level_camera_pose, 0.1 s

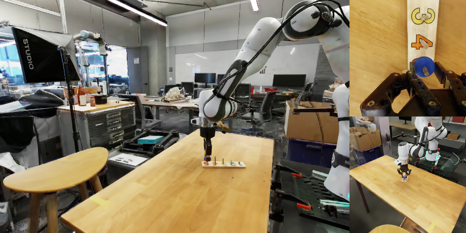R 166 398 845, 2 100 -2, -6 -2 -100, 37. Camera 445, 0 21 98, 100 0 0
R541600461502600498494498400037

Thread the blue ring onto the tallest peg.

R539604463500600500494500400000
